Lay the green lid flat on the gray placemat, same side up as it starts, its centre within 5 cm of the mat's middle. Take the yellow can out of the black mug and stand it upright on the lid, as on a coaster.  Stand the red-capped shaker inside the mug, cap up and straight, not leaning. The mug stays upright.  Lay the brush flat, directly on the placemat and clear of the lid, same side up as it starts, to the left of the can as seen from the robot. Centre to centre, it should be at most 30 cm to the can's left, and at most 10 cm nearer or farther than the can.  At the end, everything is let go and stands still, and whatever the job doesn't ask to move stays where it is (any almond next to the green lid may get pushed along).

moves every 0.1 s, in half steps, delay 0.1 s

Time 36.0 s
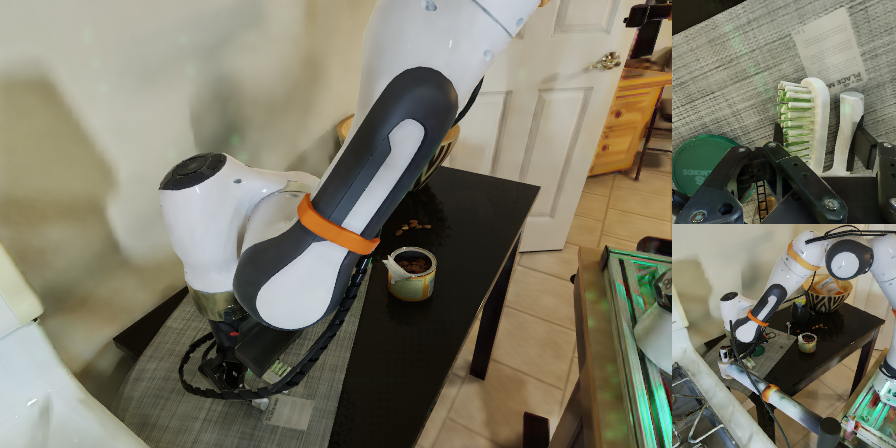C535 R464637346504600505441507420062e556501343

R479514498
R479510498
R479508498
R481508499
R481508499
R486508499
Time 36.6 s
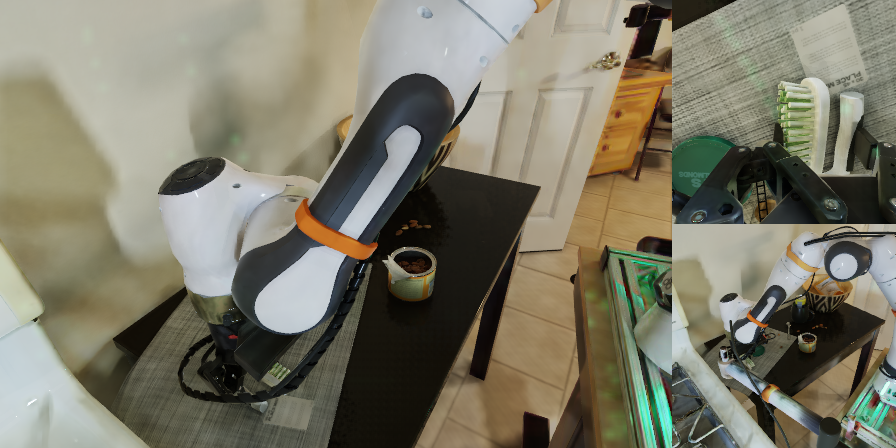C535 R463638345504600505440507420062e556502343

R489508500
R496508500
R502508501
R506508502
R506508502
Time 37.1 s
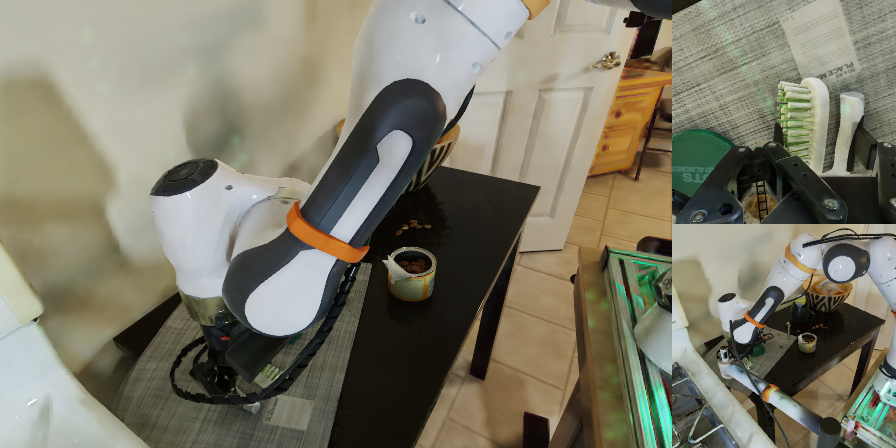C535 R461638345504600505440506420062e555504343

R506508502
R506508502
R506508502
R506508502
R506508502
R506508502
R506508502501500498518
R506508502501500498518
R506508502501500498518
R504502501501500498510
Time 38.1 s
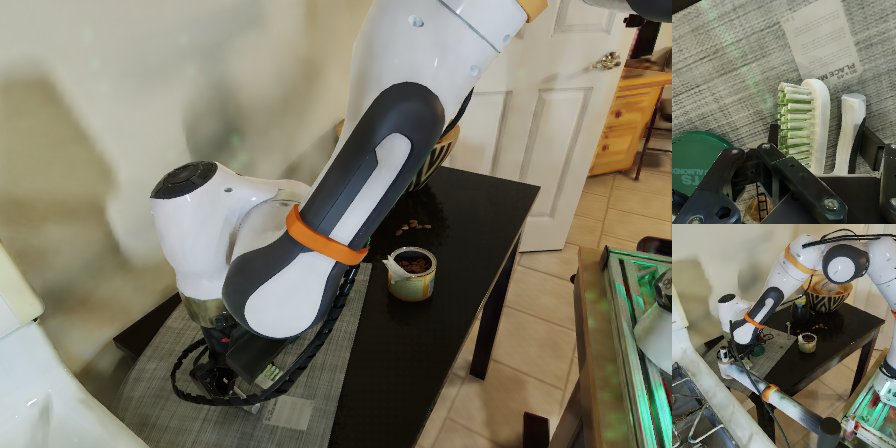C535 R461639345504600505440507420074e554504343

R502492501
R502492501
R504492500
R504492500
R504492500
R504492501
R504492501
R504460501
R502430501
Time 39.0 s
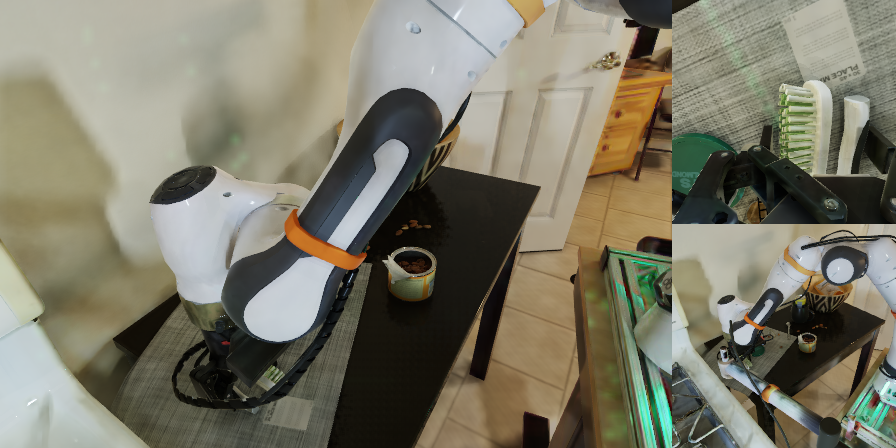C535 R461640345505600506440507420080e555504343

R506386507500504500500
R512356513499508502500
R524346537499514502500
R538350556499518502500
R557376585497522501500
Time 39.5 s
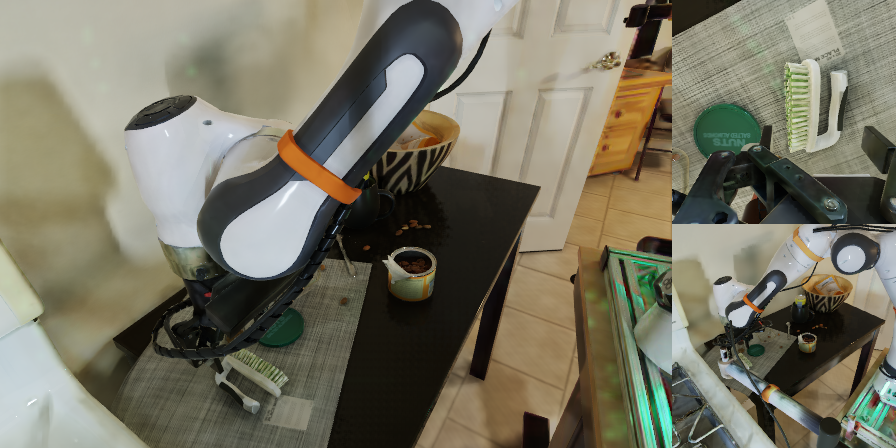C535 R460619348505600506437507423080e561496344

R568400602497524503500
R571434605497522503500
R567458597497520501500
R563474587497518501500
R549486556497512501500
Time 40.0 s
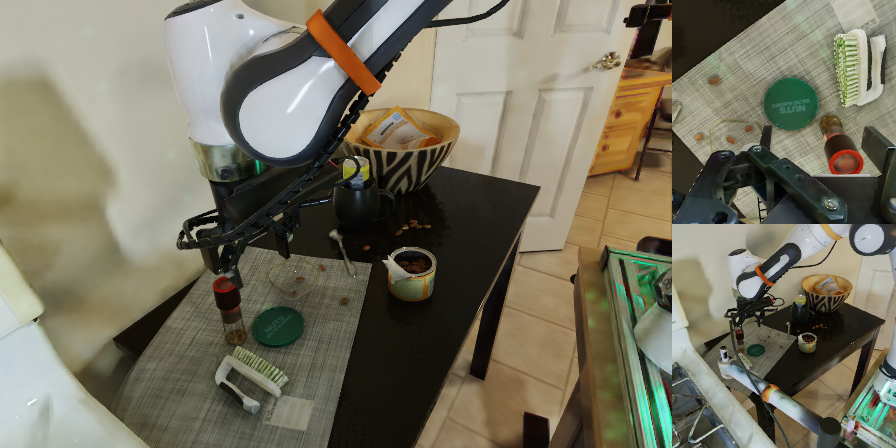C535 R468603367504600505426507433080e572485350

R545490556497512503500
R543490560497512503500
R546488574496514505500
R536490561498512506500
R537488564498512506500
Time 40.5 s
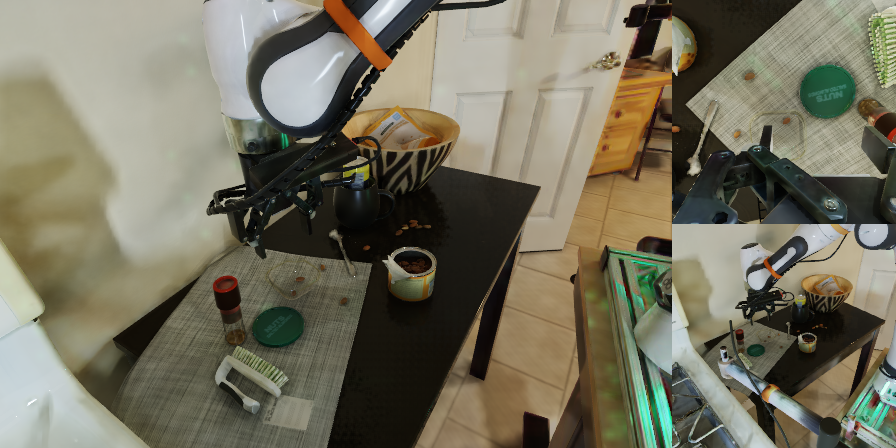C535 R475601380506600504420507441080e576482353

R538488567498512506500
R541488576498514506500
R532492560498510506500
R533490564499510508500
R534490567499510508500
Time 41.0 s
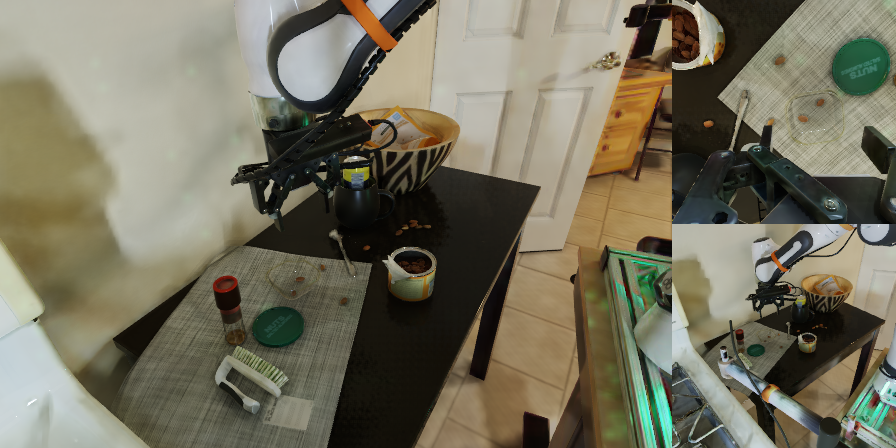C535 R481599394506600503414506450080e579480357

R539490577499512508500
R530492561499508508500
R531492564499508508500
R531490568499508508500
R536490578499510508500
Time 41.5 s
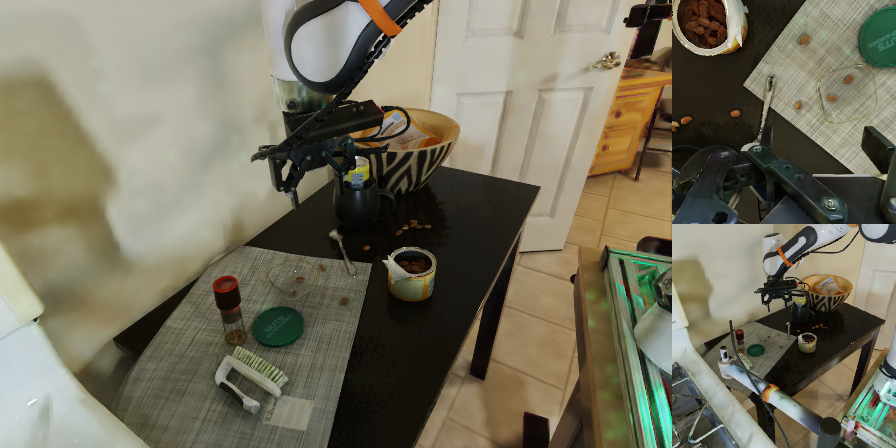C535 R487598407505600501409505459080e581479360

R529492563499508508500
R530492565500508506500
R531490568500508506500
R534490578500510506500
R527490564500506506500
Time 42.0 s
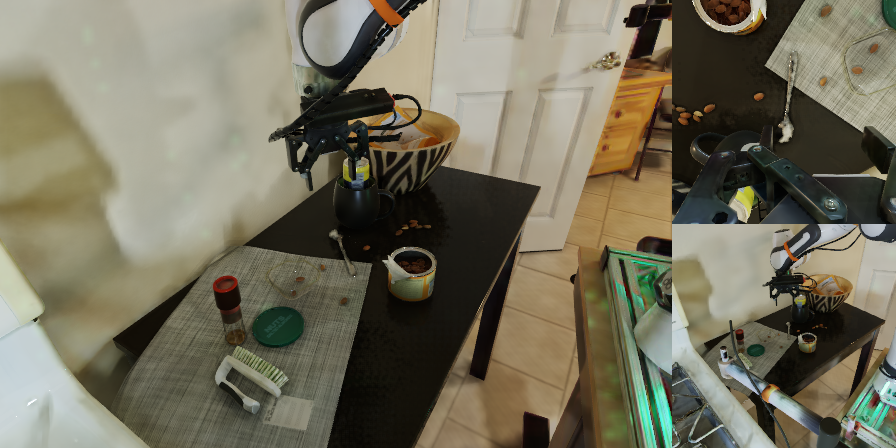C535 R493596420504600501406504467080e583479363

R527490568500506506500
R525488572500506506500
R530488583500508506500
R522490569500506504500
R524494571500504504500
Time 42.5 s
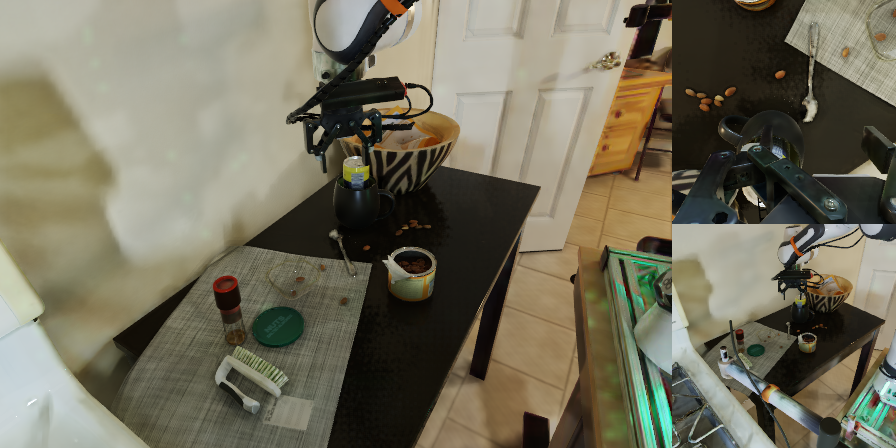C535 R500595435502600500403502476080e584479367

R523498573501504503500
R522502575501504503500
R521506573499504502500
R516516562
R510522551
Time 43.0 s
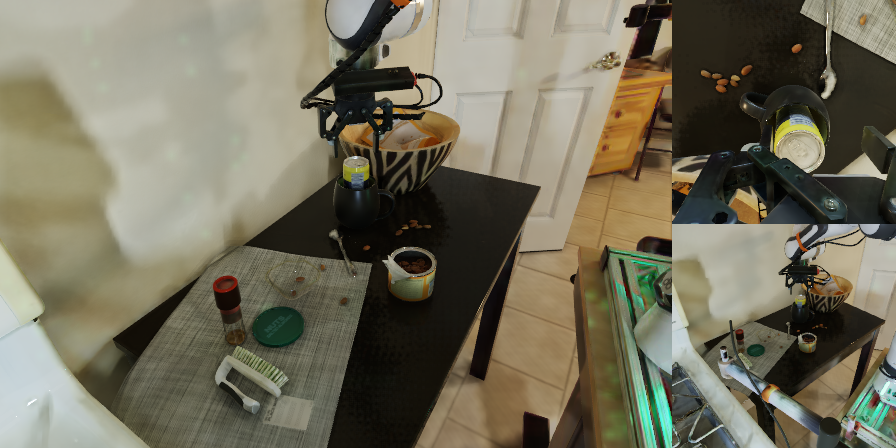C535 R505594445500600500402500481080e585479370

R505526543501498498500
R503524536
R500522532
R501520530
R501518530
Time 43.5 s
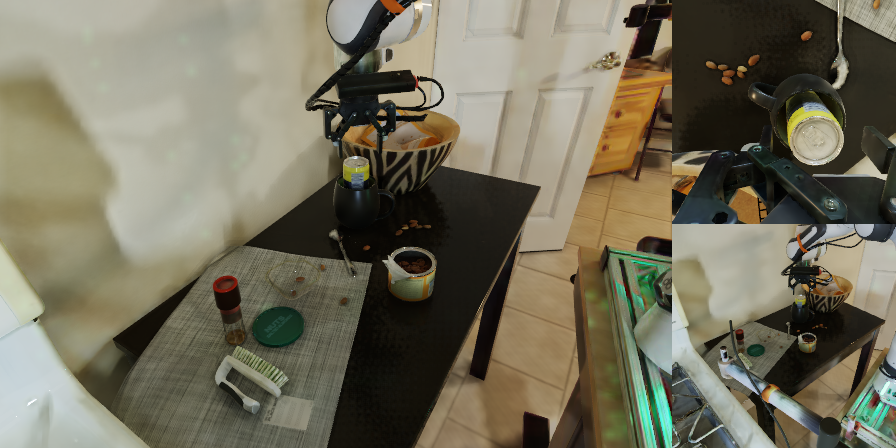C535 R507597450501600499402501483080e582481372

R503518531501498503500
R501516530
R500514528
R497510525
R495508519504494501500
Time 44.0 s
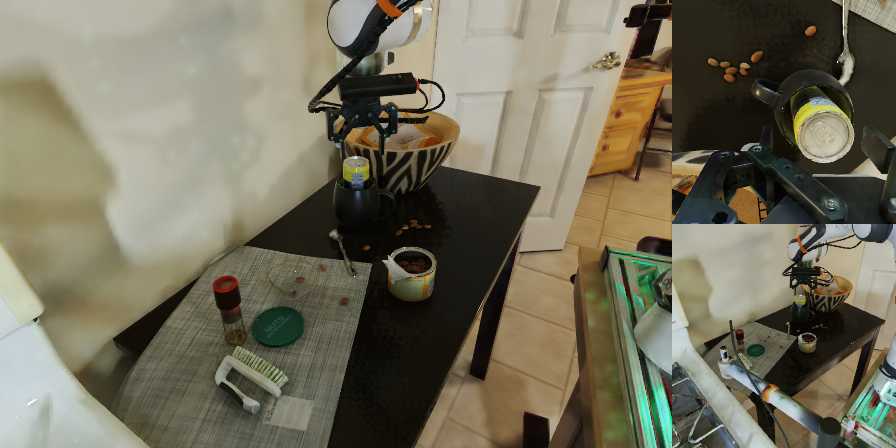C535 R508598452501600498401501484080e581482373

R495508519504494501500
R495508517504494501500
R495508517504496501500
R495508517
R495506513
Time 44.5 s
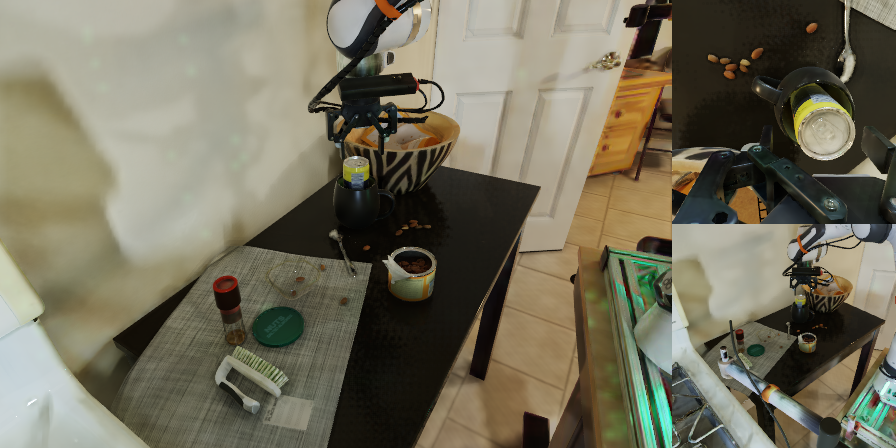C535 R508599453501600499402501483080e581483373

R495504507
R497502501
hold
hold
hold
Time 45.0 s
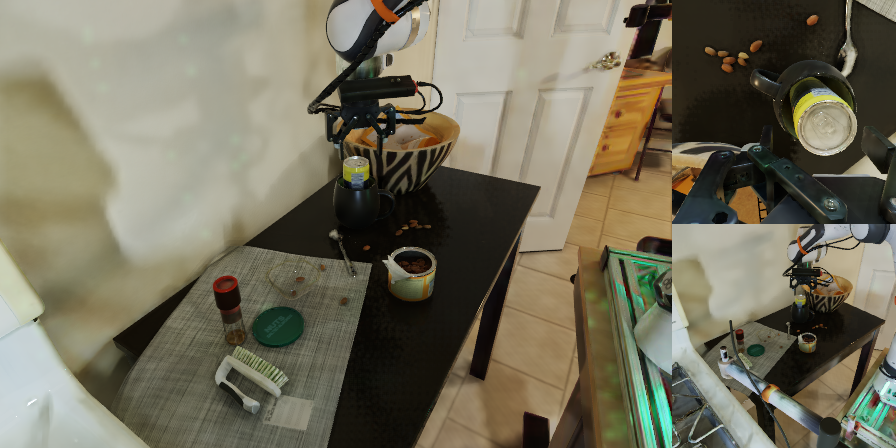C535 R508600455501600500402501482080e580484374

hold
R493508495
R486518492
R482524491
R485524494
R490524498
R493522502
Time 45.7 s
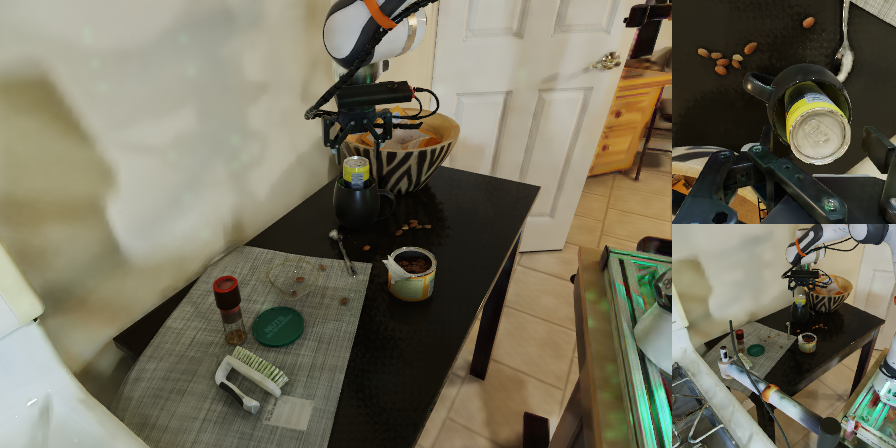C535 R506603453501600500402501481080e579485374

R495522502
R495522502
R496522500
R497520501
R497514501
